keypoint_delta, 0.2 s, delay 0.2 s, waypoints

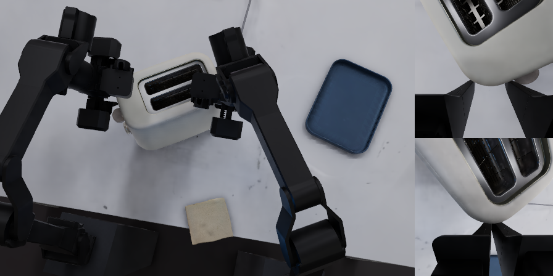R 45 747 313, -9 94 34, 16 -32 93, 0. L -204 745 319, 22 96 18, -14 21 -97, 44. Camera 917, 0 96 27, 100 0 0

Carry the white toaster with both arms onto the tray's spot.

R515498501489499497485499497 L525496476508497510497499502
